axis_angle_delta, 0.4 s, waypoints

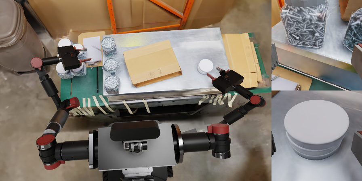R 413 -513 235, 77 41 -48, 47 -88 -1, 70. L 570 268 268, 33 -86 -38, -93 -36 0, 67. Camera -6 -3 1303, 29 -2 -96, -7 -100 0

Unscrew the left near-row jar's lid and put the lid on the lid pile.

right position: -0.8 -0.6 5.0; rotation: -0.52 0.85 0.02 13.3; gripper: 7.0
left position: 0.0 0.0 0.0; gripper: 6.7
